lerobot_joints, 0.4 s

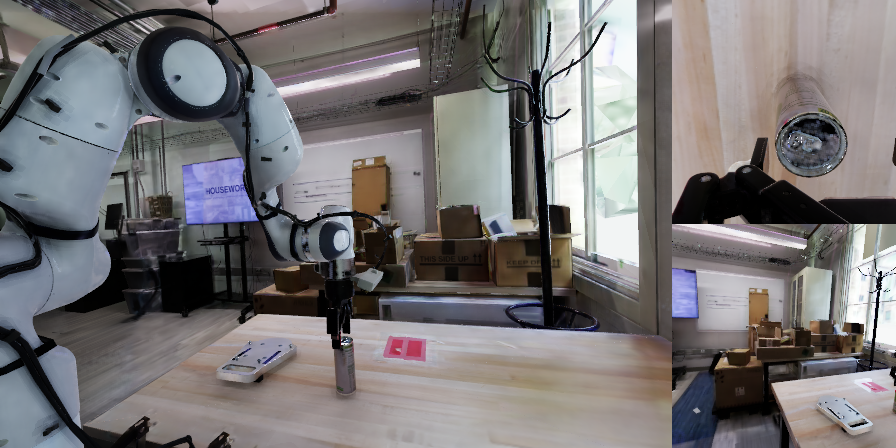R joints -71 26 41 -125 -28 142 -103, 479 -272 139, -2 0 -100, -100 -1 2, 87. Camera -212 -494 472, 95 30 -4, 30 -95 -6
{"j1.pos": -70.6, "j2.pos": 26.2, "j3.pos": 40.6, "j4.pos": -125.0, "j5.pos": -28.2, "j6.pos": 141.7, "j7.pos": -103.2, "grip.pos": 100}

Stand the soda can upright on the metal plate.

{"j1.pos": -68.4, "j2.pos": 29.9, "j3.pos": 38.1, "j4.pos": -123.8, "j5.pos": -30.9, "j6.pos": 144.9, "j7.pos": -101.2, "grip.pos": 100}
